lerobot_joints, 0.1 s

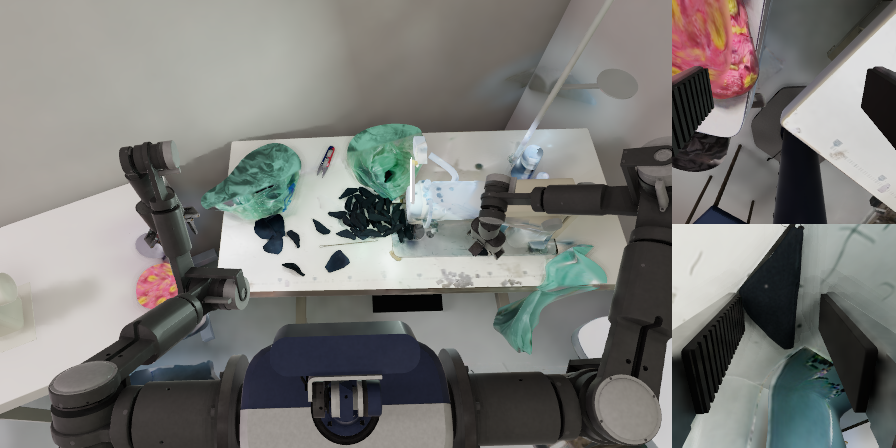R joints 7 66 -40 -92 79 62 -58, 458 -418 19, 18 -25 -95, 76 64 -2, 41. L joints -129 -105 89 -104 22 146 -32, 446 415 147, -8 0 -100, 65 -76 -5, 74. Camera -44 3 1221, 44 0 -90, -2 -100 -2
{"right_j1.pos": 7.4, "right_j2.pos": 65.5, "right_j3.pos": -40.0, "right_j4.pos": -91.9, "right_j5.pos": 78.8, "right_j6.pos": 62.5, "right_j7.pos": -57.9, "right_grip.pos": 54, "left_j1.pos": -129.1, "left_j2.pos": -105.1, "left_j3.pos": 88.8, "left_j4.pos": -103.5, "left_j5.pos": 21.6, "left_j6.pos": 146.1, "left_j7.pos": -31.7, "left_grip.pos": 99}

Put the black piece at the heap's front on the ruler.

{"right_j1.pos": 7.1, "right_j2.pos": 65.5, "right_j3.pos": -40.1, "right_j4.pos": -91.7, "right_j5.pos": 78.6, "right_j6.pos": 62.3, "right_j7.pos": -57.8, "right_grip.pos": 46, "left_j1.pos": -129.1, "left_j2.pos": -105.1, "left_j3.pos": 88.8, "left_j4.pos": -103.5, "left_j5.pos": 21.6, "left_j6.pos": 146.1, "left_j7.pos": -31.7, "left_grip.pos": 99}
